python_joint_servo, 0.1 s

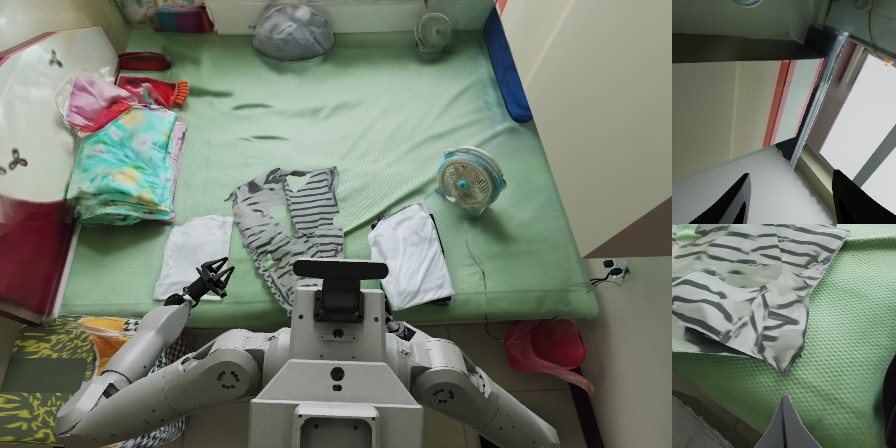R joints 32 -49 30 138 -29 -31 -20, 279 -84 116, 64 45 -61, 58 -82 0, 0. L joints -48 61 9 -104 -104 32 -51, 364 379 194, 67 -72 18, 74 63 -24, 49. Camera -122 6 1468, 46 1 -89, 5 -100 1
right.servo_j([0.552, -0.850, 0.527, 2.416, -0.504, -0.539, -0.353])
right.gripper.move(0.000)
left.servo_j([-0.843, 1.060, 0.149, -1.819, -1.816, 0.558, -0.886])
left.gripper.move(0.049)

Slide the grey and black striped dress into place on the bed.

right.servo_j([0.482, -0.803, 0.547, 2.409, -0.518, -0.644, -0.340])
left.gripper.move(0.050)
